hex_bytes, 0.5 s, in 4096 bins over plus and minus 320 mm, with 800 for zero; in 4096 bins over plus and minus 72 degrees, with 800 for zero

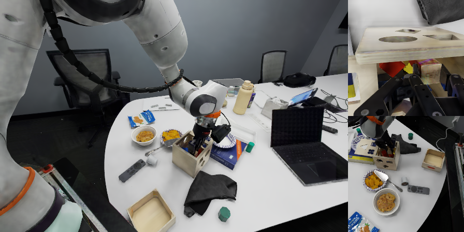R 107 541 443, -18 97 -16, -63 -24 -74, 32. Camera 644, 1 59 81, 100 -2 0

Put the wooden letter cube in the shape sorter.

7F18217FC800800800754
